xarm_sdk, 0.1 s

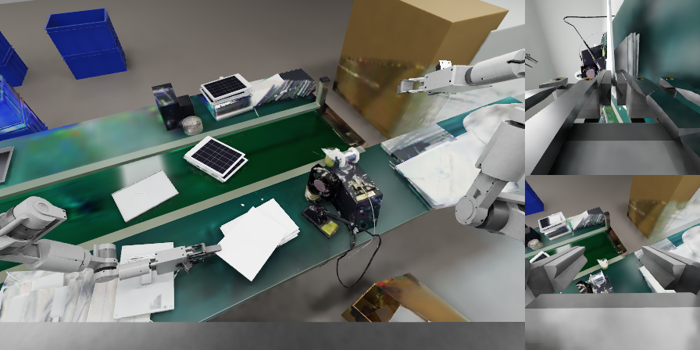R 753 -442 548, 76 1 -65, -1 -100 -2, 74. L 470 163 80, 35 -90 -27, -10 25 -96, 5. Base. Camera 106 0 952, 63 0 -77, 0 -100 0
right.set_servo_cartesian([752.9, -442.3, 548.1, -177.8, -49.6, -2.3])
right.set_gripper_position(850)
left.set_servo_cartesian([469.9, 162.7, 80.3, -105.4, 0.0, -158.6])
left.set_gripper_position(63)
base.move(0.0, 0.0, 0.0)

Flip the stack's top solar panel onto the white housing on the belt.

right.set_servo_cartesian([752.9, -442.4, 548.3, -177.8, -49.7, -2.3])
left.set_servo_cartesian([465.9, 161.8, 102.1, -102.7, 0.2, -158.8])
left.set_gripper_position(0)
